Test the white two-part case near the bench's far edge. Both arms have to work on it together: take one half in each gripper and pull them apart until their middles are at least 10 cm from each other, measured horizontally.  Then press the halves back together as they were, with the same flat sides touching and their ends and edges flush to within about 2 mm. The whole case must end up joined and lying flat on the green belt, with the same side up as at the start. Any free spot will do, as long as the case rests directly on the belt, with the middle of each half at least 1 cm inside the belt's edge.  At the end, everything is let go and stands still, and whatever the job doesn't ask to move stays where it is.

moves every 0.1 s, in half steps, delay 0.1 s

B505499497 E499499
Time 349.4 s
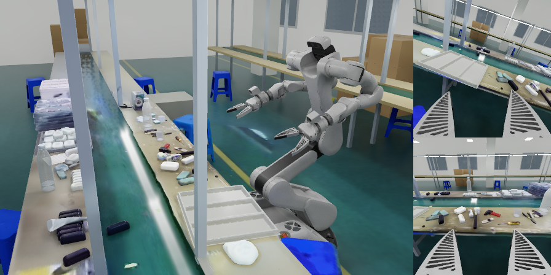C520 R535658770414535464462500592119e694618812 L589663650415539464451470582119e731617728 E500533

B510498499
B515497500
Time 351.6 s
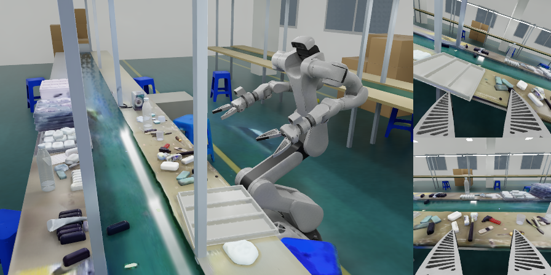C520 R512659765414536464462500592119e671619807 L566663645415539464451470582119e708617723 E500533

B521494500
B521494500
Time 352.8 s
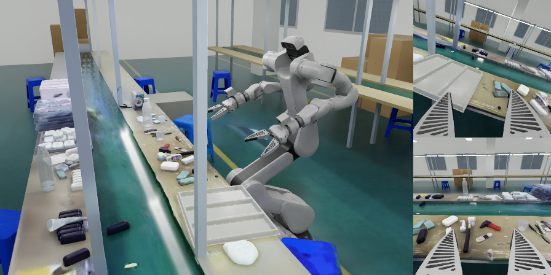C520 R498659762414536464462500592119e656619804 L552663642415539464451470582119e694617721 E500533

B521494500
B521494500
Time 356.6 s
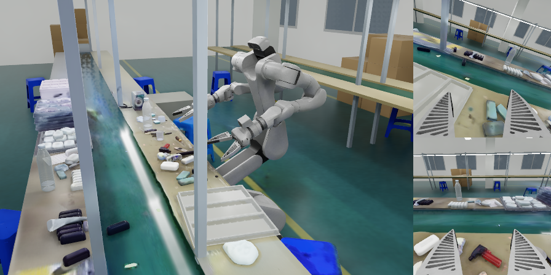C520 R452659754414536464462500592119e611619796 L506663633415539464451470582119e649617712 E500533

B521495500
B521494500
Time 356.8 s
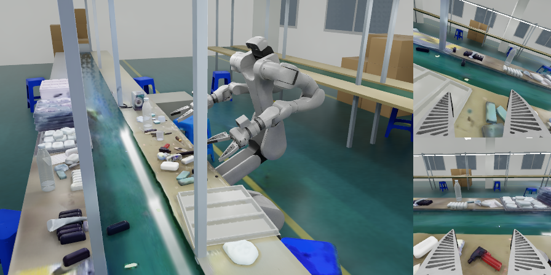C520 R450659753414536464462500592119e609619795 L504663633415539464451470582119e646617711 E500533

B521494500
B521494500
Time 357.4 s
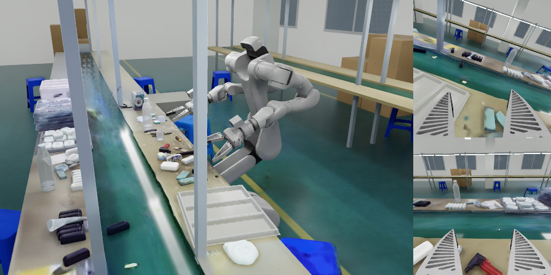C520 R443659752414536464462500592119e601619794 L497663631415539464451470582119e639617710 E500533

B507497500
hold
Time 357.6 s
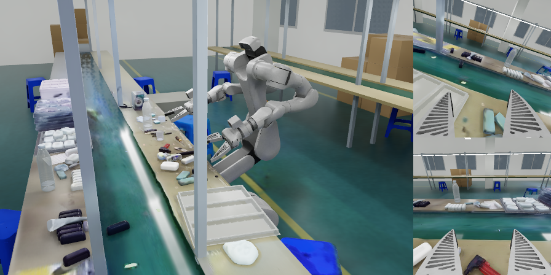C520 R441659752414536464462500592119e600619794 L495663631415539464451470582119e638617710 E500533

hold
hold
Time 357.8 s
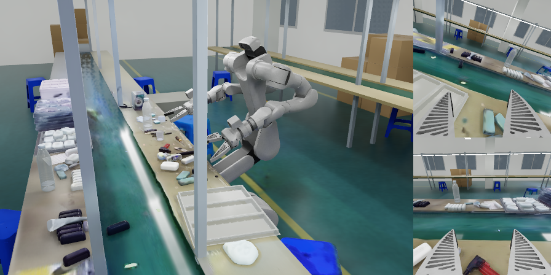C520 R441659751414536464462500592119e599619794 L495663631415539464451470582119e637617710 E500533

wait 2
R504502491503496499500 L494500508496510498500
R505504483503492497500 L486502513494520498500
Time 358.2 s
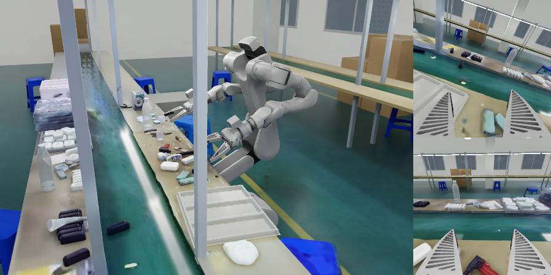C520 R441659751414536464462500592119e599619794 L495663631415539464452470582119e637618709 E500533

R507506468507484494500 L470502529491536496500e526530403
R506508459509480493500 L462504538487546495500e525538369
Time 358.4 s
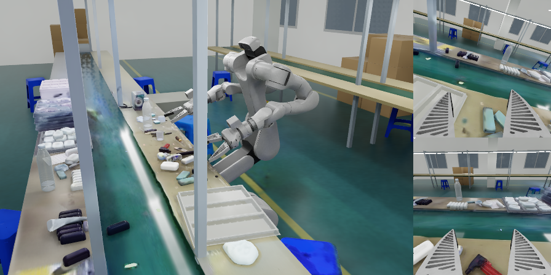C520 R442660749416538462458499591119e598621795 L494663632413540471459473587119e639620703 E500533

R507508447510476491500 L452508547483556495500
R509510443510474491500 L449508548483560495500
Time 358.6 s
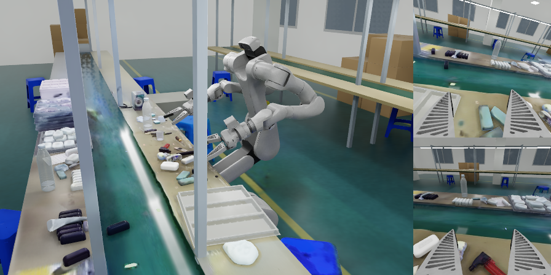C520 R443661745420542457452497587119e594625798 L490664636410541484474479594119e641623690 E500533

R508510440512474492500 L449510548482562492500
R507512442512474492500 L450510546482564492500
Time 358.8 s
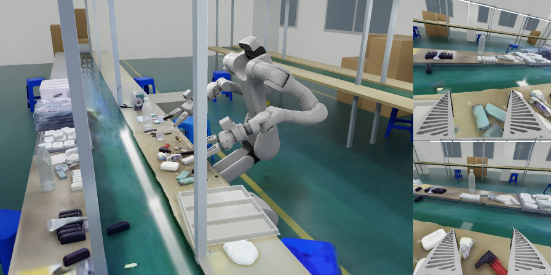C520 R444663739426547452444496583119e587633802 L486666640410543501494485599119e639628674 E500533

R505514441512472492500 L451512544482564492500
R505516443512472492500e368574529 L450514540479562493500
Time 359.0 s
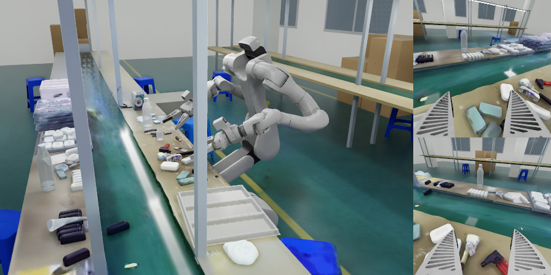C520 R445665733433552447436495577119e577640805 L481667645413546518516491598119e634630657 E500533

R505516443512474492500 L451518538479562493500
R503522447514474493500 L452518532477562492500
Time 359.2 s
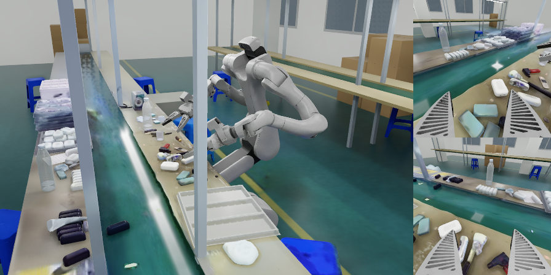C520 R446667728440556444429494570119e564647807 L476670651421550534537495593119e626629640 E500533

R505526441512472492500 L451520529476560494500
R505528443512474492500 L449520524476560496500
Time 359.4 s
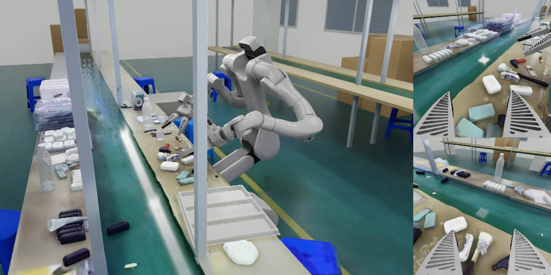C520 R447670722447561441422494563119e551652809 L472673656432555548557499582119e614625625 E500533

R506534446515474491500e316474574 L448520519476560496500
R495536456519476491500e302458566 L441514510475560498500
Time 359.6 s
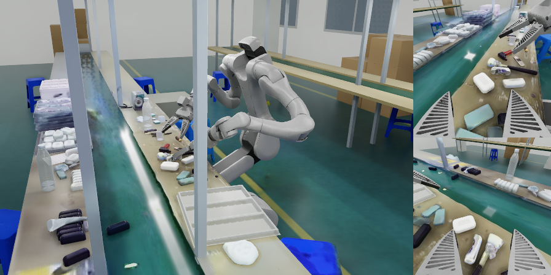C520 R450673715455563437416495555119e540652813 L469678662446560559574501567119e600620615 E500533

R494542452522474490500e304454542 L434508507476558501500
R495550446522470490500e314452519 L426506510478560501500e313470468
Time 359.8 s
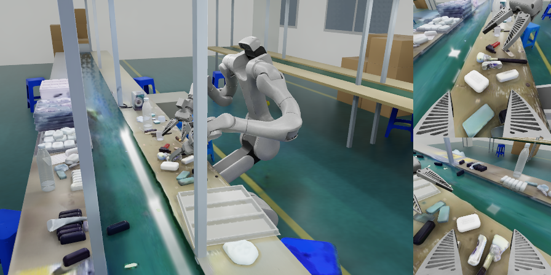C520 R452676710462567436412496548119e526650817 L467683665462566564587502550119e584616608 E500533

R483548449520470493500e337452500 L423504517478562501500e302458485
R469534456516476498500 L419506518477564503500e288424499
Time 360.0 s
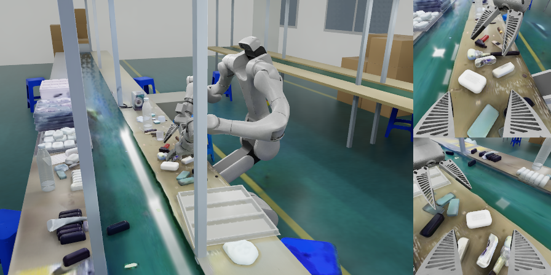C520 R454683704474574438407498537119e510646818 L463687669477571567595502531119e567614605 E500533

R483528454510478496500 L420502518479562504500e287390516
R486524457509480495500e413464476 L422500515480558502500e287372546
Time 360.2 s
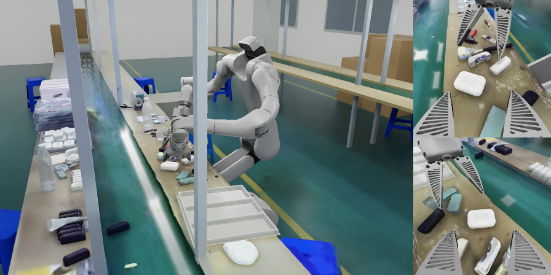C520 R454688699481578440404499528119e499643815 L460691672492575566599501512119e549609606 E500533

R486516466505486498500e428464485 L429492509483548504500e319384562
R481506474504490500500 L434486502484540506500e350402575
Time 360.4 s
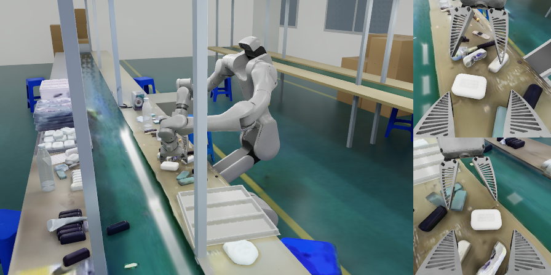C520 R454692695488580441402501522119e491640813 L457695675505578563600498495119e533600609 E500533

R489502485 L446474499490522509500e421442549
R491496492 L468476504498506506500
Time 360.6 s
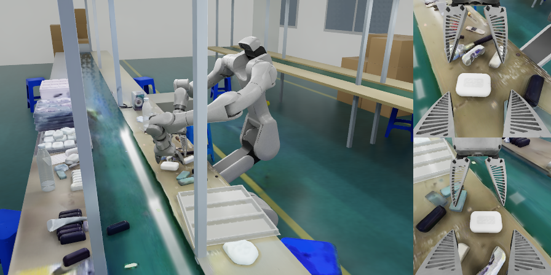C520 R453693693490581442402501518119e487638812 L451694674510581558599499483119e520592615 E500533

Re494492504 L494492504
Re496494505 L500498504
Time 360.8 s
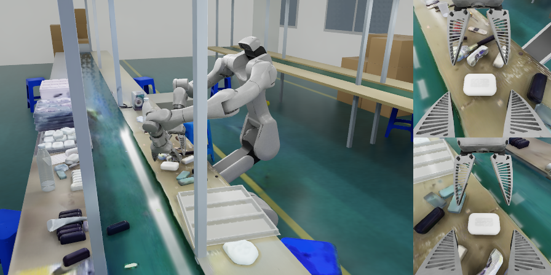C520 R452692693490581442402500518119e486638811 L449693674510582557598500482119e518590617 E500533

R496498498 L502498505
L502496505
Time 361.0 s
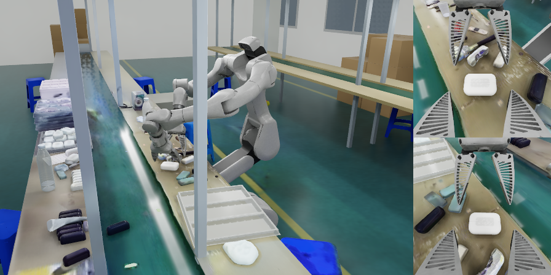C520 R453692693490581442402500518119e486637812 L449693674510581557598500482119e518590617 E500533

L501498503
hold
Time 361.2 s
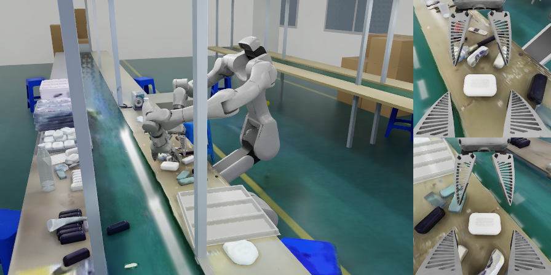C520 R453692693490581442402500518119e486638811 L449693675510581557598500482119e518590617 E500533

hold
hold
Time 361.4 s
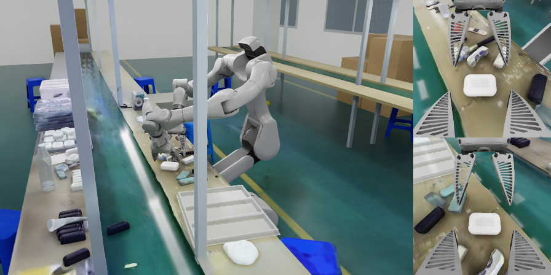C520 R452692693490581442402500518119e486638811 L449692675510581557598500482119e517590617 E500533

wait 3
R499510493 L501508507499502502500
R496518485500502500500 L503518514
R493528480 L503534519
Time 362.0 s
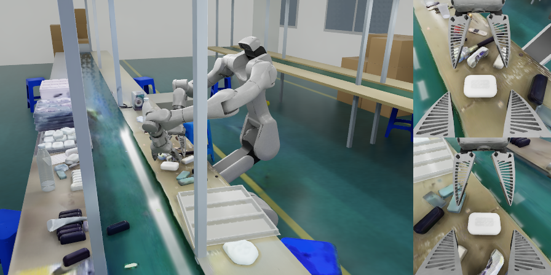C520 R452694692490581442402501518119e486638811 L449693676510581558598501482119e517591617 E500533

R494536478499502502500e491494501 L503544519500504500500e476502525
R495534481498502499491e489488506 L503544514500504500492e473500528
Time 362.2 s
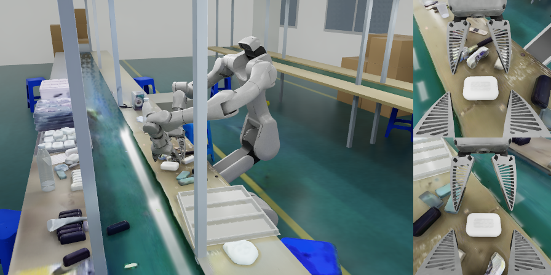C520 R452698690490581443402501519119e486639810 L450697678511581558598500481119e516592618 E500533

R484526487499504502491 L487526510498502504492
R488522493499502502492 L492520508499500502492
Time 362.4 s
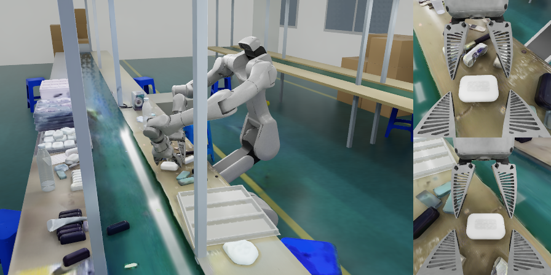C520 R452701688489581442402501520112e485638810 L450701679512581558598501479112e514592621 E500533

R499518493e496492505 L498522504
R501510498e493490506 L501516498
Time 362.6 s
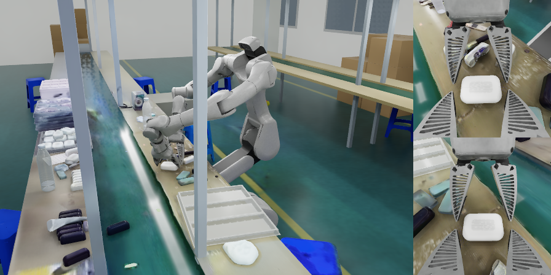C520 R451703687489581442402501520107e485638810 L449702680511581558598501480107e513593622 E500533

R493498501 L501510498e492494508
L502506496e493490506
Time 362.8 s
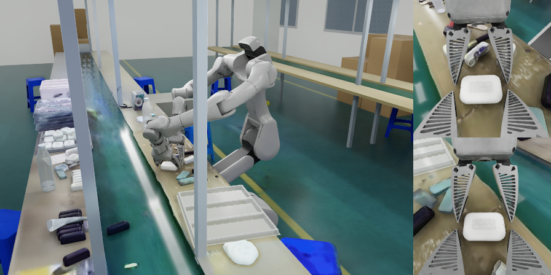C520 R451704687489581442402501520106e484637811 L450704680512581558598500480106e512593623 E500533

L492496499
L494496499
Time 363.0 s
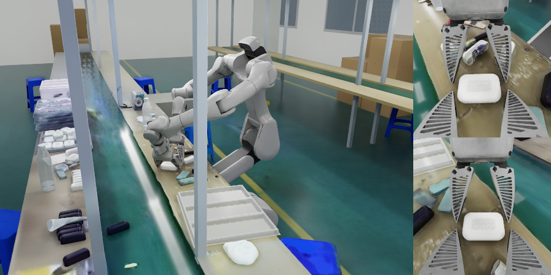C520 R451704688489581442402501520106e484637811 L450704680512581557598500479106e512592623 E500533

hold
hold
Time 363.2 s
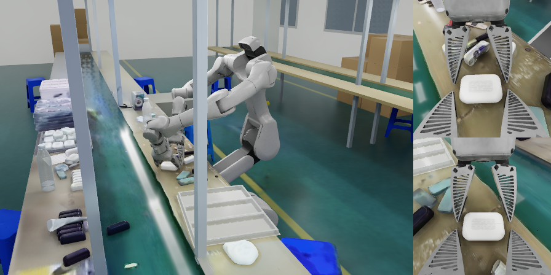C520 R451704688489581442402501520106e484637811 L449704680511581558598501479106e512592623 E500533

hold
hold
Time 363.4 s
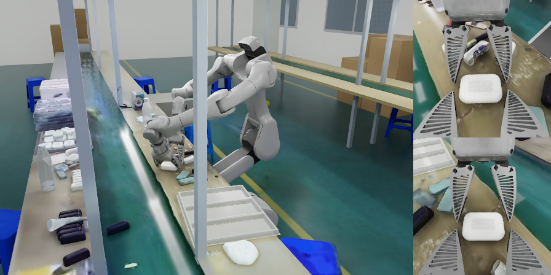C520 R451704688488581442402501520106e484637811 L449704680511581557598501479106e512592623 E500533

hold
hold
R501500498500500500464 L500500500500500500465
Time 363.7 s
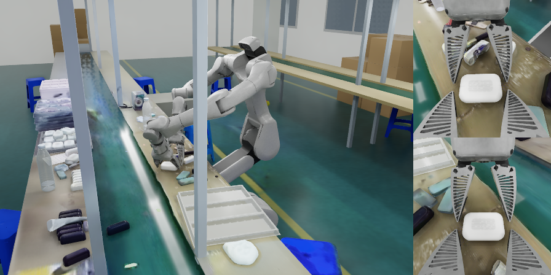C520 R451704688488581442402501520106e484637811 L449704680511581557598501479106e512592623 E500533

R501500498500500500464 L500500500500500500465
R501500498500500500483 L500500500500500500483
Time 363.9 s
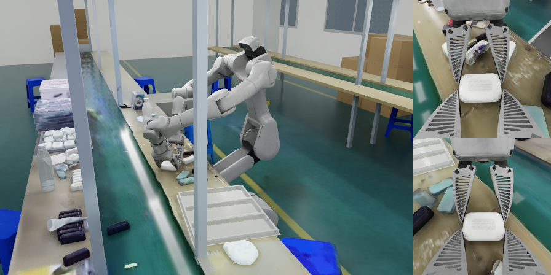C520 R451704688488581442402500520087e484637811 L449704680511581557598501479087e512592623 E500533

R500500500500500500483 L500500500500500500484
R500500500500500500483 L500500500500500500484
hold
R500490500 L500490500
R500480500 L500480500
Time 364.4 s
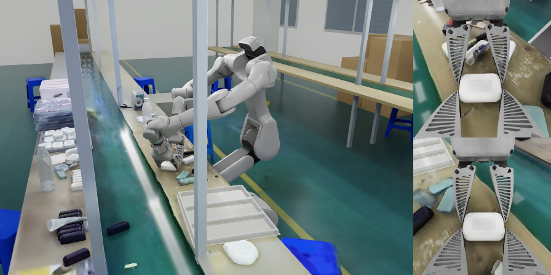C520 R451704688488581442402501520087e484637811 L449704680511581557598501479087e512592623 E500533

R491472496500492500490 L493472497500492500490
R483468493500486500490 L486468492500486500490
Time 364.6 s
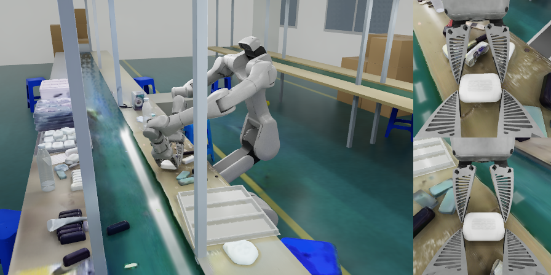C520 R451702688489581442402501520087e483636811 L449702680511581557598501480087e512591622 E500533

R455472483499474502490e442446493 L463472484502472501490e515466480
R435480474499462502490e432438482 L446480475502460501490e515468480
